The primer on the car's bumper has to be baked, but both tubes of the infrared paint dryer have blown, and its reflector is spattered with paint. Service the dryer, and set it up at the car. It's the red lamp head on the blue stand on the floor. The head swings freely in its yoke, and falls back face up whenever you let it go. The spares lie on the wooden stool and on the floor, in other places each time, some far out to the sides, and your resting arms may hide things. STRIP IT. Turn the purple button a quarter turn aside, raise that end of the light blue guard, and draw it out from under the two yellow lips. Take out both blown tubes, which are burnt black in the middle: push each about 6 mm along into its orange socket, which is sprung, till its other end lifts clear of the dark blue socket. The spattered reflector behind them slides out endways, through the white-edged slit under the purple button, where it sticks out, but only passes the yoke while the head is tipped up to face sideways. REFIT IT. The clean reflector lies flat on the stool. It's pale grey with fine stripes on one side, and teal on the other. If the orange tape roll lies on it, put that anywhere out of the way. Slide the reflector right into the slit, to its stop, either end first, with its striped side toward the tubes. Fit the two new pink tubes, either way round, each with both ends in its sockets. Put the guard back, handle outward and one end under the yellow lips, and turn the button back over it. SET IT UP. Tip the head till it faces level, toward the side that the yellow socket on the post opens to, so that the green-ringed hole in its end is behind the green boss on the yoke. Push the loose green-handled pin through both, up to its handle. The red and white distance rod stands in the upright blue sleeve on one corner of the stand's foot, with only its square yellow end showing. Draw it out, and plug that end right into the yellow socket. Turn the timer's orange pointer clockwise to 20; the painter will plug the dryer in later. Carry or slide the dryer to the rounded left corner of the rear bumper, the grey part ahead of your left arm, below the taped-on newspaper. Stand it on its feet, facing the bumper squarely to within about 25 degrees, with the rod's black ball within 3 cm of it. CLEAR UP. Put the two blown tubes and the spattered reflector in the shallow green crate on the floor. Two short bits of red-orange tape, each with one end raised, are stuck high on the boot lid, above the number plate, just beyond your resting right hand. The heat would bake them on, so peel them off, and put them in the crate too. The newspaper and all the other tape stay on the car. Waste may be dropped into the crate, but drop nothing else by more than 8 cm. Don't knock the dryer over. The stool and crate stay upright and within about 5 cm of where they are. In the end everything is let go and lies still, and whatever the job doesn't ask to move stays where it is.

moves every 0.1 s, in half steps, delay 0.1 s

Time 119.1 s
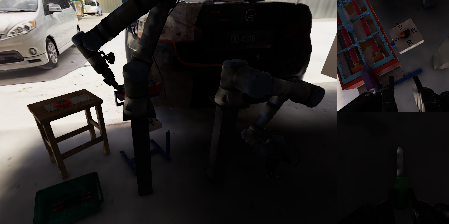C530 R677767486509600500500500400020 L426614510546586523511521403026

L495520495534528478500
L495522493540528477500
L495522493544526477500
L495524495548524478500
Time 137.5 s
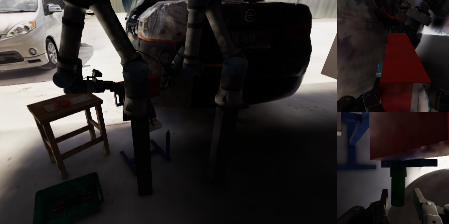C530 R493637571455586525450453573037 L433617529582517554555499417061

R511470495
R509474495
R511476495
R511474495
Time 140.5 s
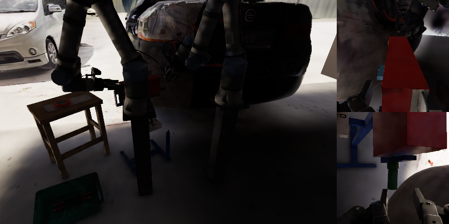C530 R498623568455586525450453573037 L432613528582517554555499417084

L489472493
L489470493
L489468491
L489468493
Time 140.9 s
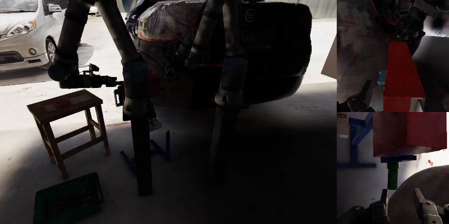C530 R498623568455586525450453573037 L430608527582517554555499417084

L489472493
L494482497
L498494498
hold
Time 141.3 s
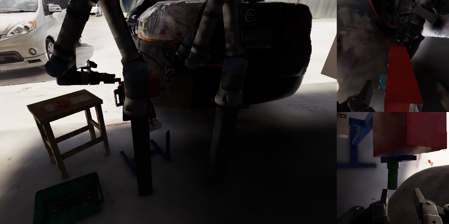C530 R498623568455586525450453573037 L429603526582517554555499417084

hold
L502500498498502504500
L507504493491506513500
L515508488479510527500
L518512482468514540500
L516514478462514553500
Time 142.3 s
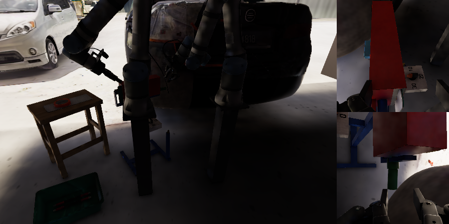C530 R498623568455586525450453573037 L430607520564570532548495412084

L469492475469490566500
L470486481477490559500
L474484487485490548500
L483488492492492531500
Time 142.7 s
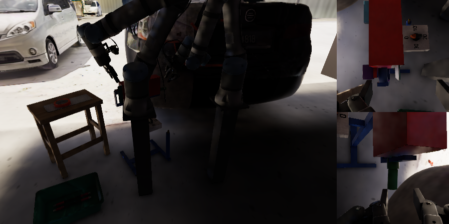C530 R498623568455586525450453573037 L425606516529594519554500416084

L491496495497496512500
hold
hold
hold
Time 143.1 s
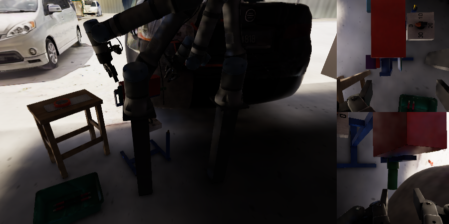C530 R498623568455586525450453573037 L423605515520596517556503417084

hold
L502506504500500500460
L505516505500500500460
L507524507500500500460
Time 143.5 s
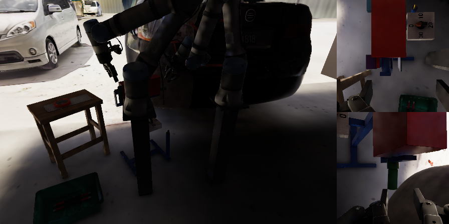C530 R498623568455586525450453573037 L424606516520596517556503417068

L509526507500500500460
L509524507500500500465
L509524507500500500474
L509524505500500500485
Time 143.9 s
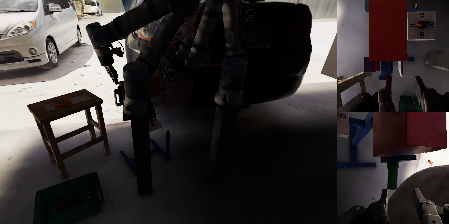C530 R498623568455586525450453573037 L425610517520597517556503417019

L509524507
L509528507
L509530509
L511534507
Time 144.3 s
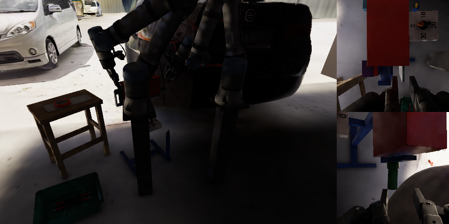C530 R498623568455586525450453573037 L426615518520597517556503417018

L511532507
L511532507
L509528507
L507518505500500500482
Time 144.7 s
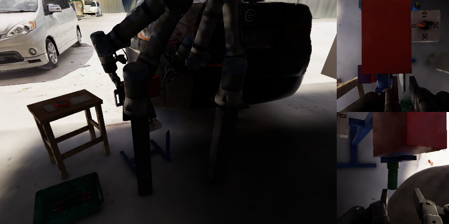C530 R498623568455586525450453573037 L427620519520597517556503417018

L502508502500500500482
L502502502500500500482
hold
hold
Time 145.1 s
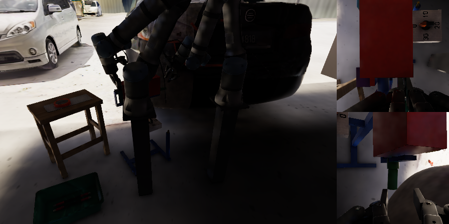C530 R498623568455586525450453573037 L428621519519597517556503417004

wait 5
L498500496
L493500495
L489500491
L485498490
L478498484
L474498483
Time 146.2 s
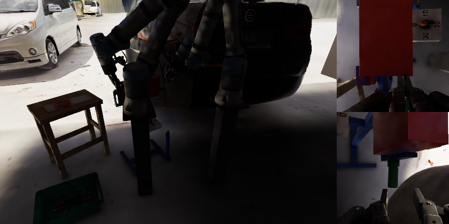C530 R498623568455586525450453573037 L425621517520597517556503417004

L472500481
L472500483
L472500481
L472498483
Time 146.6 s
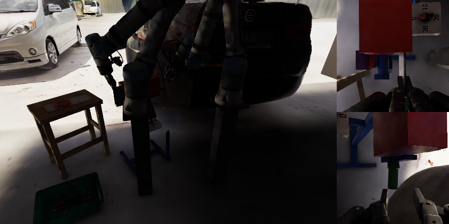C530 R498623568455586525450453573037 L421621514520597517556503417004

L472498481
L472498483
L480500488
L483500490
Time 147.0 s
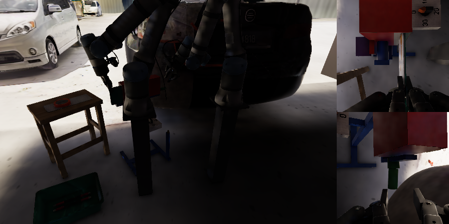C530 R498623568455586525450453573037 L416621511520597517556503417004

L483500490
L480498486
L482498488
L485498490
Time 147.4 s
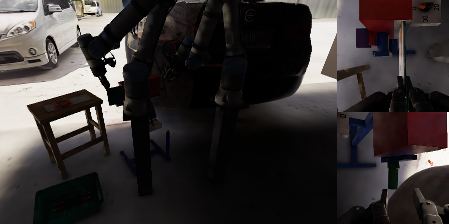C530 R498623568455586525450453573037 L413621509520597517556503417004

L485500492
L485500492
L487500491
L487498491
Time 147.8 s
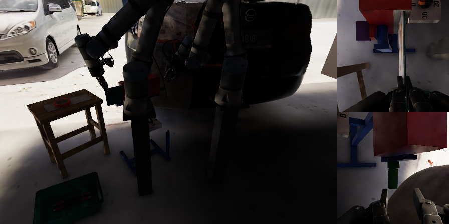C530 R498623568455586525450453573037 L411621508520597517556503417004

L489498493
L489498493
L491500495
L489500495
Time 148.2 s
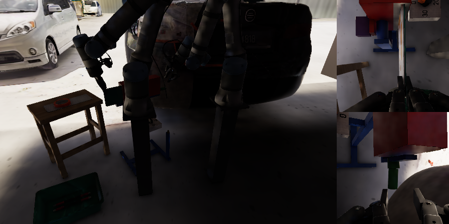C530 R498623568455586525450453573037 L410621507520597517556503417004

L492500497
L494498497
L494498497
L493498495
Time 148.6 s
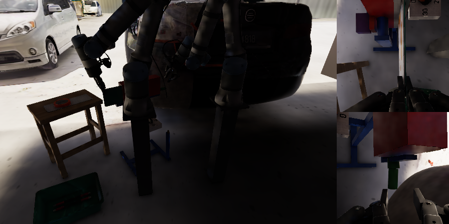C530 R498623568455586525450453573037 L409621506520597517556503417004

L493500495
L494500497
L494500497
L494498497
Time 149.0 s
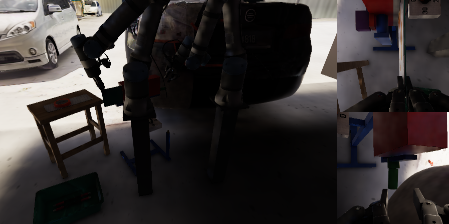C530 R498623568455586525450453573037 L408621506520597517556503417004

L494498497
L494500497
L494500497
L493500495
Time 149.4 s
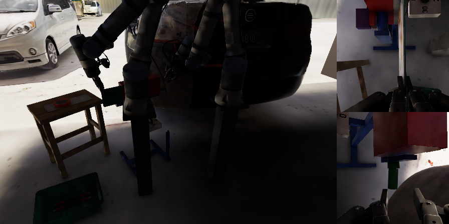C530 R498623568455586525450453573037 L407621505520597517556503417004

L494498497
L496500498
hold
hold
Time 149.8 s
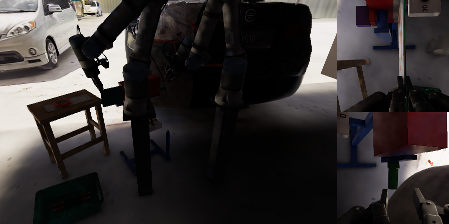C530 R498623568455586525450453573037 L406621505520597517556503417004

hold
L489498493
L480498486
L472498481
L474500481
L472500481
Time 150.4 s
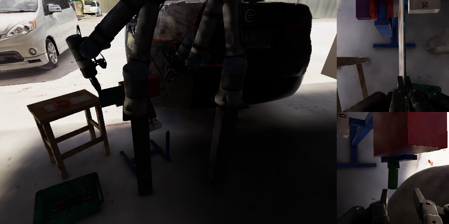C530 R498623568455586525450453573037 L403621502520597517556503417004

L474500481
L472500481
L472500481
L472500481
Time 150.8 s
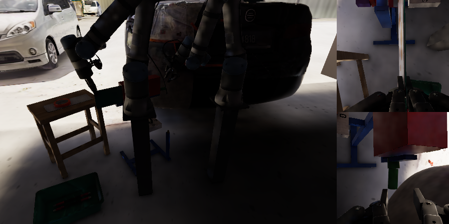C530 R498623568455586525450453573037 L398621499520597517556503417004

L472500481
L474500483
L472500483
L474500481
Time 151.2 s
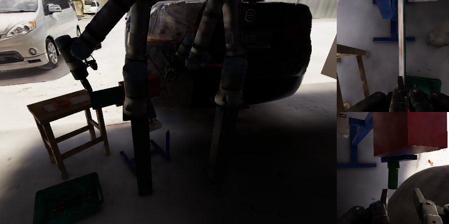C530 R498623568455586525450453573037 L393621496520597517556503417004

L472500481
L474500481
L472500481
L474500481
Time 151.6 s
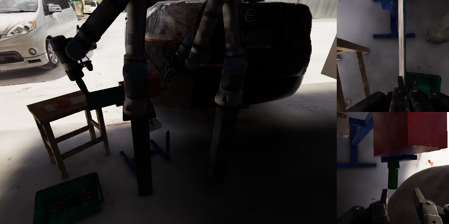C530 R498623568455586525450453573037 L388621492520597517556503417004

L472500481
L472498481
L472498481
L474500481
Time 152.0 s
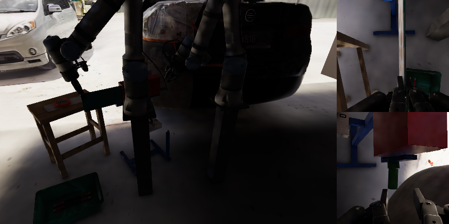C530 R498623568455586525450453573037 L384621490520597517556503417004

L474502481
L474500481
L472500481
L474500481
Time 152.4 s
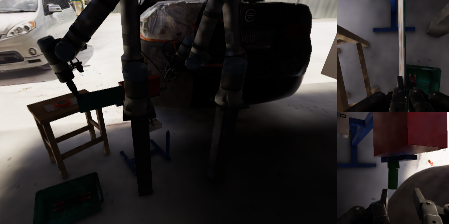C530 R498623568455586525450453573037 L379621486520597517556503417004

L474500481
L474500483
L476500485
L482500488
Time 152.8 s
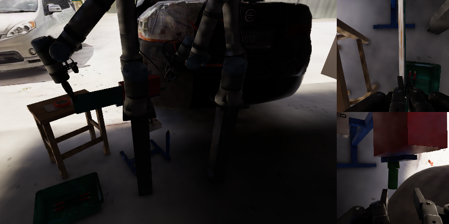C530 R498623568455586525450453573037 L374621483520597517556503417004

L484500488
L484500488
L482500488
L489500491
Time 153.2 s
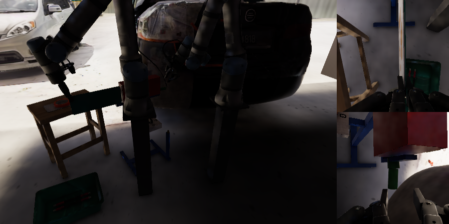C530 R498623568455586525450453573037 L371621481519597517556503417004

L493488495
L495478495
L493466495
L493466493
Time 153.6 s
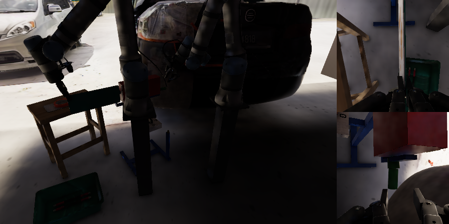C530 R498623568455586525450453573037 L370618480520597517556503417004

L493468493
L495480495
L498490498
hold
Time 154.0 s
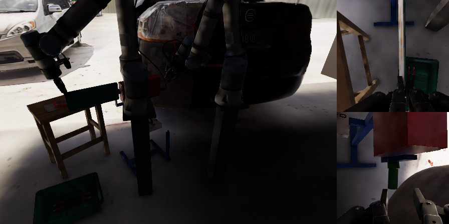C530 R498623568455586525450453573037 L369614479520597517556503417004

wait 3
L494502497
L479510488504502500497
L457522475506502499497
L435538461510502501497
L417554447512504501497
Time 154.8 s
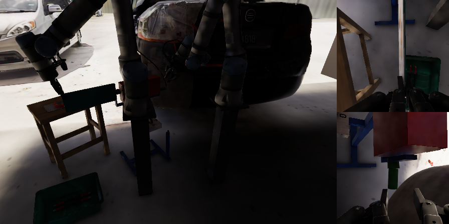C530 R498623568455586525450453573037 L364616476520596519555505417004

L404574433516504502497
L394592420517506504497
L395614408519504506497
L397634397519506506497
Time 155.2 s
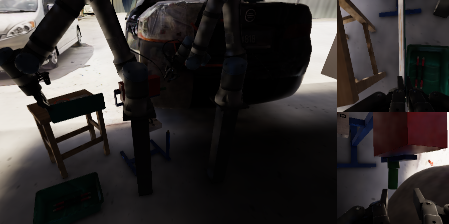C530 R498623568455586525450453573037 L347629464519594527552514416004

L407654390521504508497
L418672389521504510497
L435686389521504512497
L451694393520504512497
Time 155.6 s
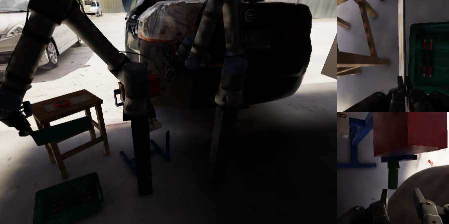C530 R498623568455586525450453573037 L330657444515591538549527417004

L470698401518504514497
L488696413518502514497
L504688427516502514497
L511674440514502513497
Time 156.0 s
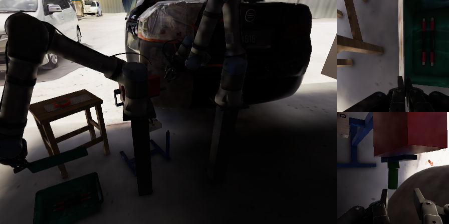C530 R498623568455586525450453573037 L324696425507587549544542420004

L519654455511502511497
L520628467509500509497
L520596480507500507497
L513560490505500505497
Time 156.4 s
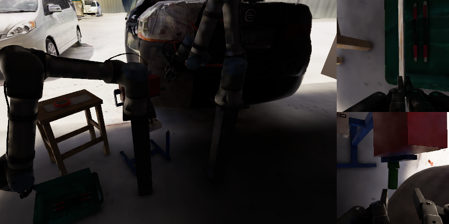C530 R498623568455586525450453573037 L327719418502584554540549422004

L508528497
L502508502
hold
hold
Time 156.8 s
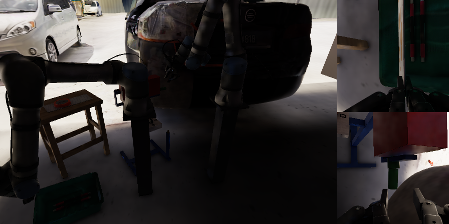C530 R498623568455586525450453573037 L328723417501584555539550423004

hold
L500502502500500500537
L500502502500500500537
L500502502500500500537
L502502500500500500525
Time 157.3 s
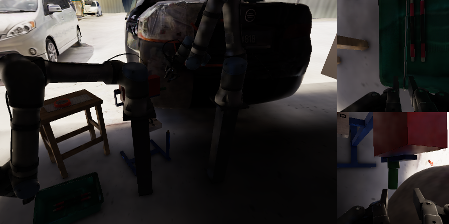C530 R498623568455586525450453573037 L328723418501584555539550423021

L502500500500500500512
hold
hold
hold
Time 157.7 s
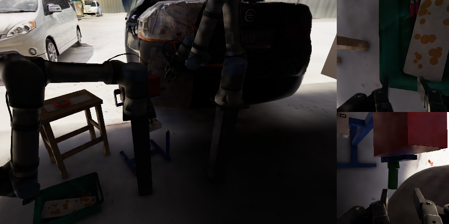C530 R498623568455586525450453573037 L328723418501584555539550423040

hold
hold
hold
hold
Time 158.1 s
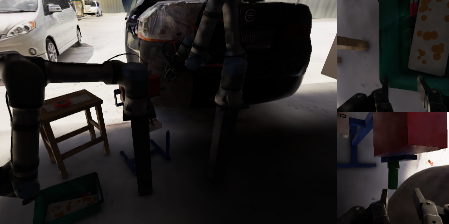C530 R498623568455586525450453573037 L328723418501584555539550423040

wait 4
L485484510498504500500
L450442536490516503500
L405382582479532509500
L371324636469546514500
L359282688464554520500
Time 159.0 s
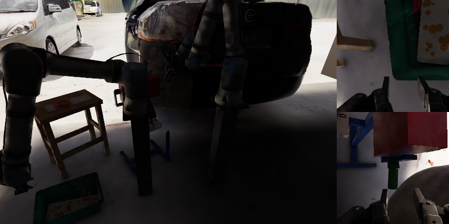C530 R498623568455586525450453573037 L315706430505589545524543413040

L409348637478536515500
L426340660478538517500
L441328684478540519500
L448342671480536518500
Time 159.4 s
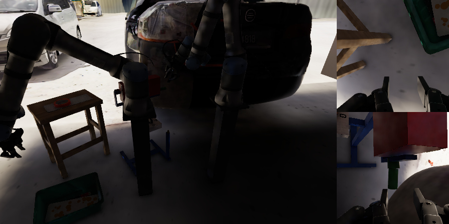C530 R498623568455586525450453573037 L300679455505595531500531405040

L472362652484530518500
L490384636488524516500
L492380642488526516500
L501446564495512507500
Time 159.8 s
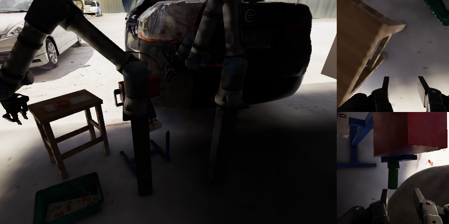C530 R498623568455586525450453573037 L294652484499598520477519405040

L502488516
hold
hold
hold
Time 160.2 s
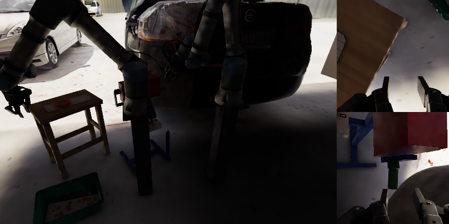C530 R498623568455586525450453573037 L294647489498598518473517405040

L509496525496504500500
L532482587490520499500
L567464659480536500500
L596452700474548499500
L604452687474546501500
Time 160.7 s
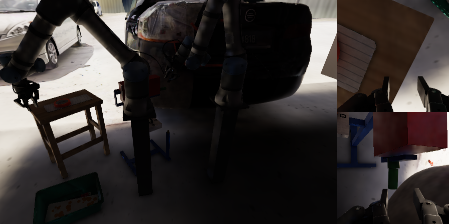C530 R498623568455586525450453573037 L301644507500599511460510409040

L582466631480534502500
L541484562490516501500
L512496515
hold
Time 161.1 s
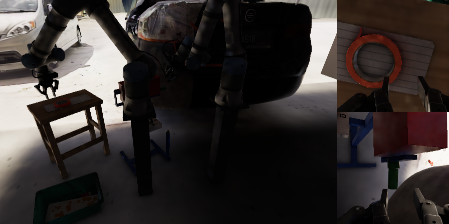C530 R498623568455586525450453573037 L314638528500600500444500417040

hold
hold
L506514499502502500500
L510524497502504500500
L514532496500506500500
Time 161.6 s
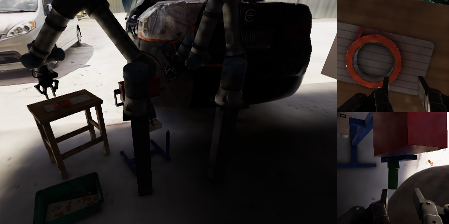C530 R498623568455586525450453573037 L314639528500600500443500418040

L514534496
L514534496500506500500
L514536498
L512526499
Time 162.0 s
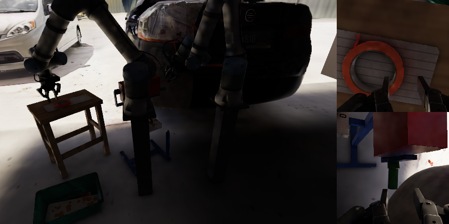C530 R498623568455586525450453573037 L316644527500600500441500419040

L508524499
L504520500
L502524500
L502524500
